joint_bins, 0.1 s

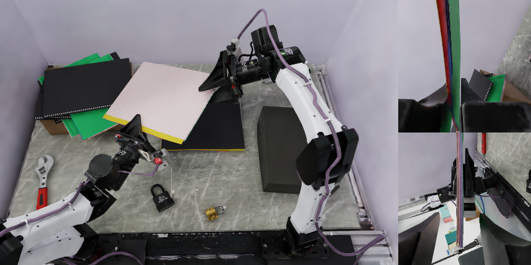R joints 16 107 111 -59 -62 40, 331 -42 332, 1 93 -38, -4 -38 -93, 51. L joints -39 56 15 49 -10 72, 296 143 254, 87 -48 14, -5 -37 -93, 9. Camera -186 5 971, 52 -3 -85, -2 -100 2

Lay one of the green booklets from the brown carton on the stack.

123 129 135 114 126 118 153 128 128 129 127 128 128 0
